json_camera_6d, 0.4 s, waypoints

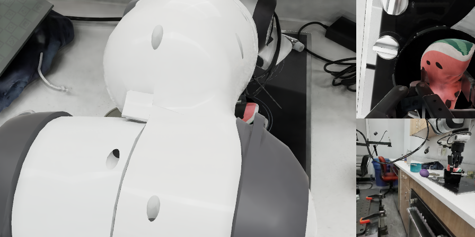R 103 -16 888, 3 67 74, -3 -74 67, 42. Camera 755, -3 -65 -76
{"arm": {"position": [0.103, -0.016, 0.888], "rotation": [-0.999, 0.042, 0.001, -0.031, -0.744, 0.668], "gripper": 0.042}}

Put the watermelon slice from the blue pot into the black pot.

{"arm": {"position": [0.102, 0.000, 0.906], "rotation": [-0.999, 0.038, -0.004, -0.031, -0.761, 0.648], "gripper": 0.025}}
